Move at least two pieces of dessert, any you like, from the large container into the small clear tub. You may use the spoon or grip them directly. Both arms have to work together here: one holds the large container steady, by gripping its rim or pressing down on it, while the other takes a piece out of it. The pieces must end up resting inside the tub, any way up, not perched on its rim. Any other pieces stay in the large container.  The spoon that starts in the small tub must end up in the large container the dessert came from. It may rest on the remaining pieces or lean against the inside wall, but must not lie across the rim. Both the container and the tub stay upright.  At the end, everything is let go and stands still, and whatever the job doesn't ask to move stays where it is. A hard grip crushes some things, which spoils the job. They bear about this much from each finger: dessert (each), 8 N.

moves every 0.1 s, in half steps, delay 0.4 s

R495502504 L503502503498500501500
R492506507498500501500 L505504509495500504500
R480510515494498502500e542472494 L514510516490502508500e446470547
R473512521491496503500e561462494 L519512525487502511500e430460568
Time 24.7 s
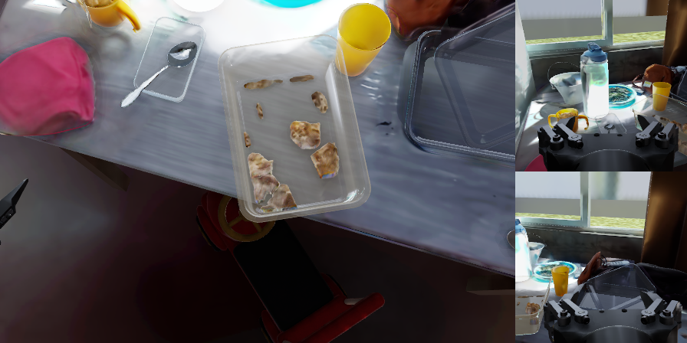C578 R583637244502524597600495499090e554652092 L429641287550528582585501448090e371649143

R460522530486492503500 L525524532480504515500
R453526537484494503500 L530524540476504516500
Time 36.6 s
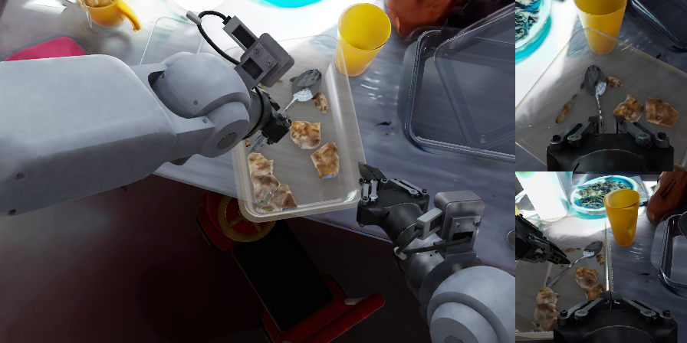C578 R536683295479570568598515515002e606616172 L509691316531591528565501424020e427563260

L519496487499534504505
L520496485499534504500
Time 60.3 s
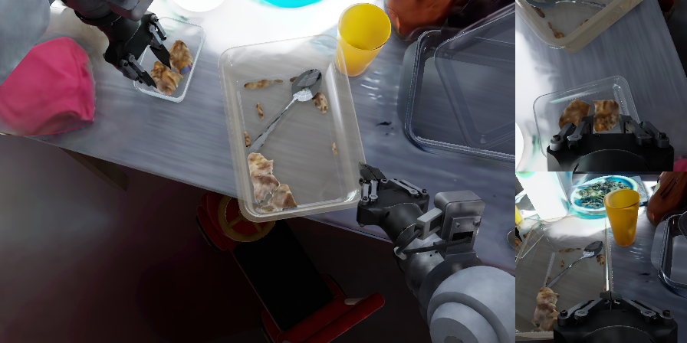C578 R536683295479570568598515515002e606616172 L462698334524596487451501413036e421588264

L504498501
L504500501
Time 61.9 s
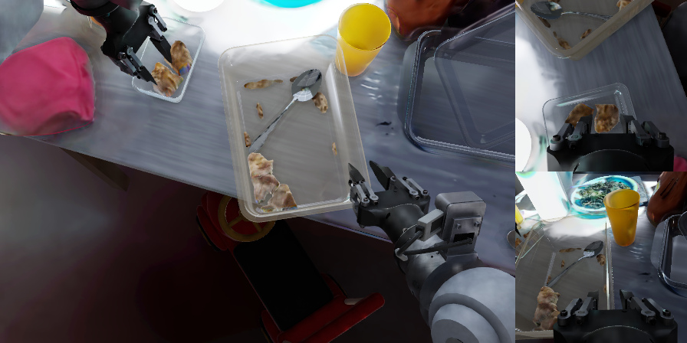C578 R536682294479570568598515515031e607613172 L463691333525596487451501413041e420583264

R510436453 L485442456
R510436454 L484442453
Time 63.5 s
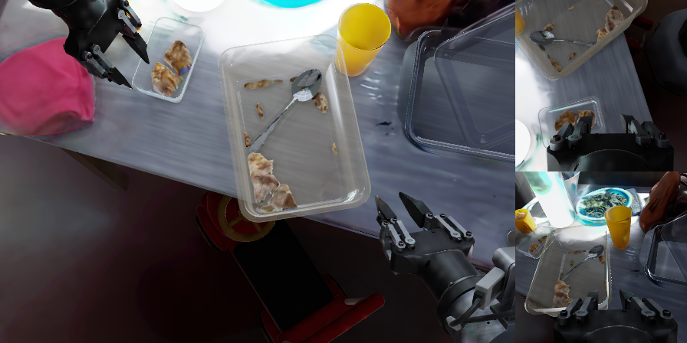C578 R541663279479570568598515515031e612602157 L459670323524596487451501413041e407562257

hold
hold
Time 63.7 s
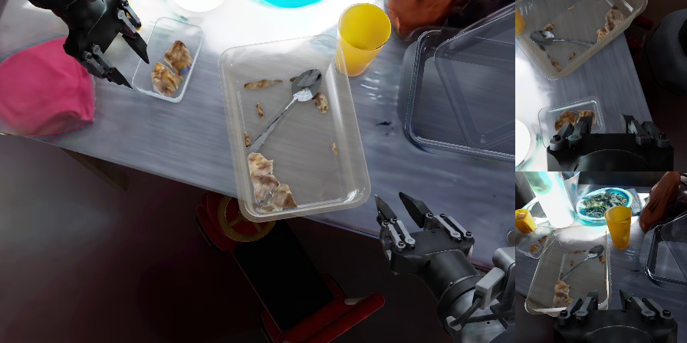C578 R541663279479570568598515515031e612602157 L459670323524596487451501413041e407562257

hold
hold
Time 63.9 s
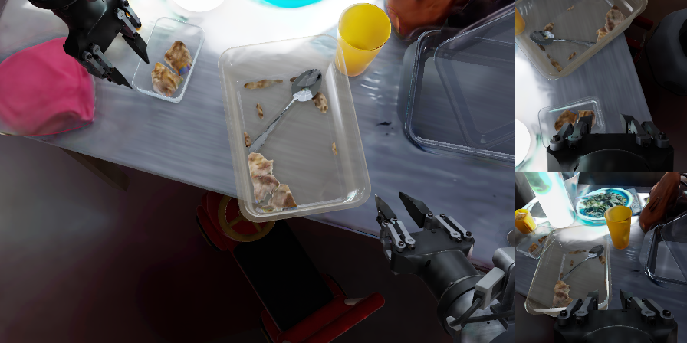C578 R541663279479570568598515515031e612602157 L459670323524596487451501413041e407562257

hold
hold
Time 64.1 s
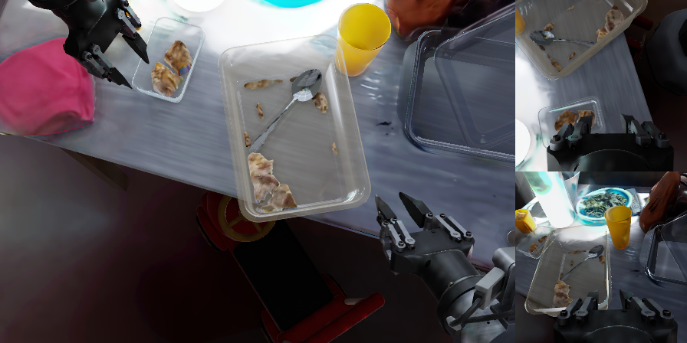C578 R541663279479570568598515515031e612602157 L459670323524596487451501413041e406562257

done
